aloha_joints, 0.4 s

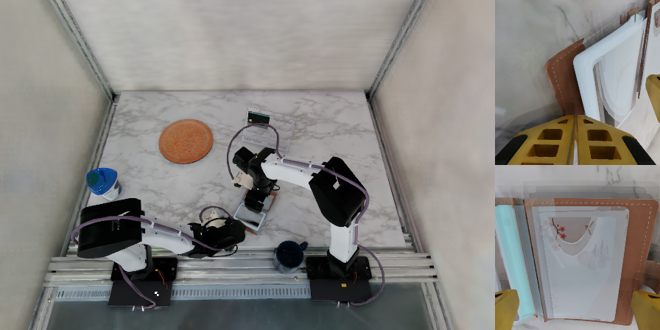R joints 47 109 73 -54 1 -18, 234 -66 29, 1 -2 -100, 89 -45 2, 77. L joints -77 89 27 11 -25 -116, 132 1 13, 51 -47 -72, 53 -49 69, 0. Camera -173 -10 954, 51 -1 -86, -1 -100 1
[-1.351, 1.551, 0.464, 0.188, -0.429, -2.032, 0.00, 0.824, 1.898, 1.268, -0.950, 0.019, -0.313, 0.83]

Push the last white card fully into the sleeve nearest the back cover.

[-1.351, 1.551, 0.464, 0.188, -0.429, -2.032, 0.00, 0.825, 1.926, 1.246, -0.881, 0.043, -0.312, 0.82]
